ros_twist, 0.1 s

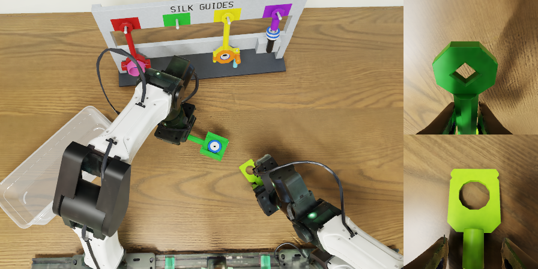R 201 -126 21, 48 29 -83, 53 -85 1, 42. L 319 75 84, -8 -19 -98, 91 -41 0, 14. Camera 43 39 904, 32 -1 -95, -2 -100 0

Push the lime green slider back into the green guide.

right_twist: {linear: {x: 0.000, y: 0.000, z: 0.000}, angular: {x: 0.00, y: 0.00, z: 0.00}}
right_gripper: {position: 0.000}
left_twist: {linear: {x: 0.000, y: 0.000, z: 0.000}, angular: {x: 0.00, y: 0.00, z: 0.00}}
left_gripper: {position: 0.000}
